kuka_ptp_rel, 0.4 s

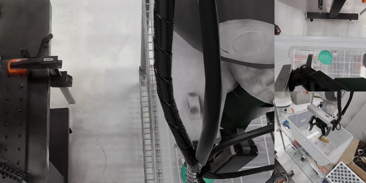R joints -2 23 -3 -95 -3 102 -8, 582 -64 303, -29 -5 -95, -8 100 -3, 88. Camera 506 -221 814, 1 37 -93, 100 -3 0

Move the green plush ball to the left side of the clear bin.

PTP_REL {A1 -0.93, A2 18.97, A3 0.07, A4 16.83, A5 0.86, A6 -3.87, A7 0.49}
